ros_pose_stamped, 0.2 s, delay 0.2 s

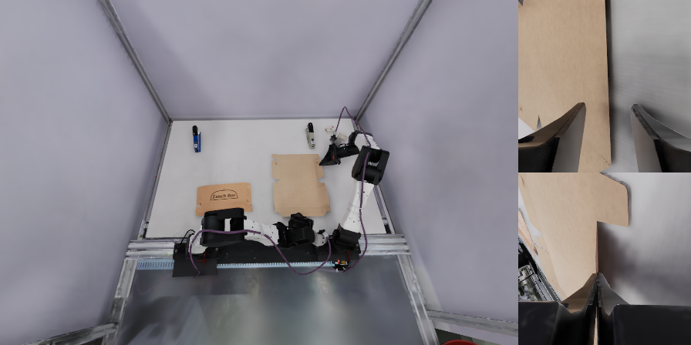R 423 -312 24, 13 79 -60, -2 -60 -80, 1. L 120 -155 30, 55 -59 -59, -72 3 -70, 42. Camera -140 39 951, 49 -1 -87, -3 -100 0
right_pose: {position: {x: 0.4225, y: -0.3118, z: 0.0242}, orientation: {x: -0.892, y: 0.039, z: -0.056, w: 0.446}}
right_gripper: {position: 0.0013}
left_pose: {position: {x: 0.1201, y: -0.1552, z: 0.0299}, orientation: {x: -0.535, y: 0.714, z: -0.449, w: 0.051}}
left_gripper: {position: 0.0417}

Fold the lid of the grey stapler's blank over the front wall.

right_pose: {position: {x: 0.4225, y: -0.3103, z: 0.0619}, orientation: {x: -0.896, y: 0.038, z: -0.052, w: 0.438}}
right_gripper: {position: 0.0000}
left_pose: {position: {x: 0.1299, y: -0.1506, z: 0.0203}, orientation: {x: -0.536, y: 0.715, z: -0.445, w: 0.055}}
left_gripper: {position: 0.0420}
